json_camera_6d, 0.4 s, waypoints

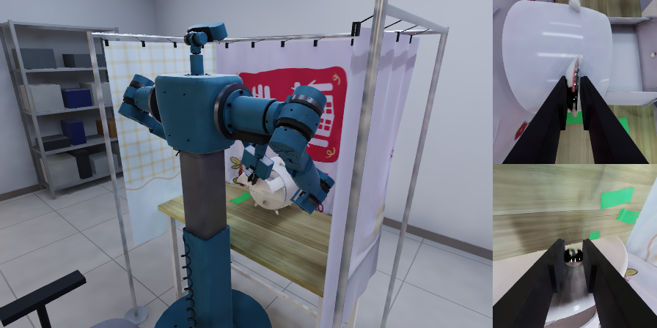R 27 76 1362, -18 74 65, -71 -55 43, 19. L 78 -38 1515, 41 91 -2, -63 26 -73, 12. Camera 750, 0 -94 -34
{"right": {"position": [0.027, 0.076, 1.362], "rotation": [-0.678, 0.390, -0.623, -0.713, -0.555, 0.429], "gripper": 0.019}, "left": {"position": [0.078, -0.038, 1.515], "rotation": [0.661, -0.316, -0.680, -0.627, 0.264, -0.733], "gripper": 0.012}}

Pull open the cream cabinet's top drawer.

{"right": {"position": [0.024, 0.077, 1.359], "rotation": [-0.675, 0.381, -0.631, -0.711, -0.564, 0.420], "gripper": 0.006}, "left": {"position": [0.077, -0.038, 1.516], "rotation": [0.664, -0.317, -0.677, -0.626, 0.260, -0.735], "gripper": 0.007}}
